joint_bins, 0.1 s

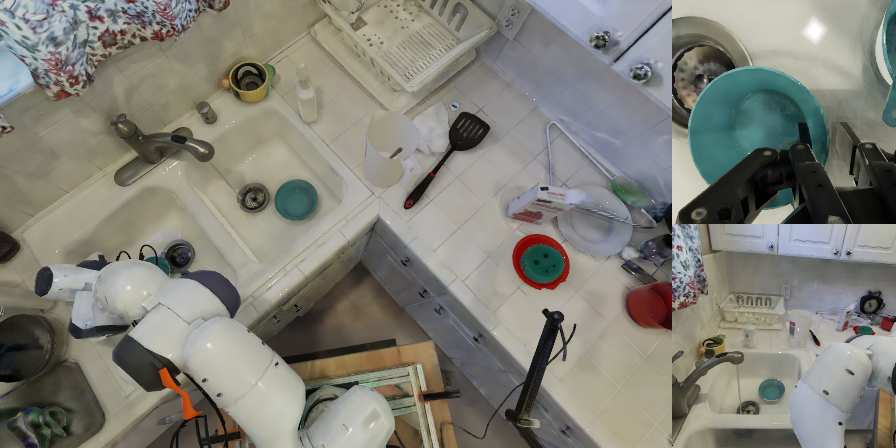R joints 36 69 23 -75 -43 126 10, 420 519 -161, 4 -22 -98, -94 32 -11, 26. Camera 198 -41 1003, 28 -5 -96, -15 -99 0

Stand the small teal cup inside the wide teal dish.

128 128 128 128 128 128 128 67
